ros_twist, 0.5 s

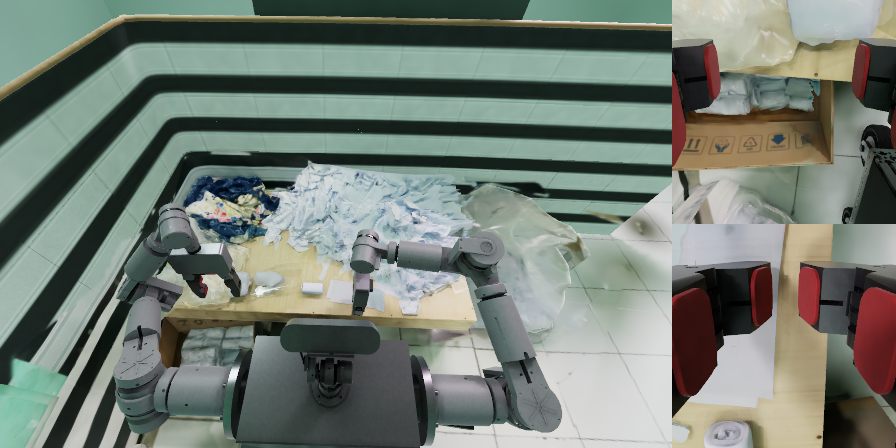R 379 -87 353, -1 1 -100, -100 6 1, 29. L 380 437 434, -1 1 -100, 2 -100 -1, 106. Camera -113 -12 1471, 63 1 -78, 3 -100 1

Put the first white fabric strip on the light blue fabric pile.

right_twist: {linear: {x: 0.000, y: -0.004, z: -0.015}, angular: {x: -0.01, y: 0.00, z: 0.00}}
right_gripper: {position: 0.000}
left_twist: {linear: {x: 0.000, y: 0.000, z: 0.000}, angular: {x: 0.00, y: 0.00, z: 0.00}}
left_gripper: {position: 0.106}
